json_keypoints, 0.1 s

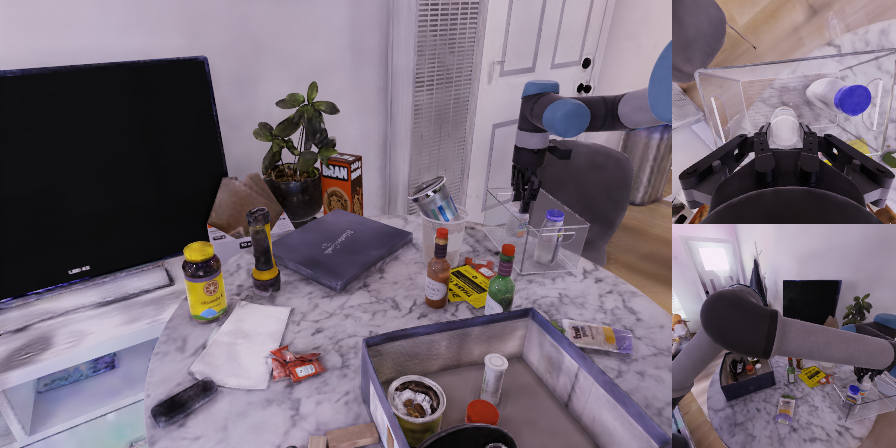R 687 -432 123, 0 0 -100, -71 71 0, 43. Camera 265 604 582, 66 -60 -44, -69 -73 -3
{"arm": {"points": [686.9, -432.3, 242.6, 709.0, -454.6, 122.5, 664.2, -409.8, 122.6]}}

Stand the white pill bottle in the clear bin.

{"arm": {"points": [686.7, -431.8, 228.5, 694.2, -439.7, 108.4, 677.6, -423.2, 108.5]}}
